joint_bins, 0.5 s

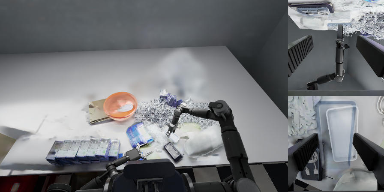R joints 1 81 -37 -60 113 59 6, 530 -249 68, 0 2 -100, 61 -79 -2, 62. L joints -81 -77 148 -111 -13 19 -166, 396 -45 120, 44 -87 -22, 89 45 -1, 74. Camera -88 20 1280, 67 -3 -74, -6 -100 -1

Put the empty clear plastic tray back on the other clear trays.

124 127 131 135 124 134 100 197 128 128 128 128 128 128 128 253
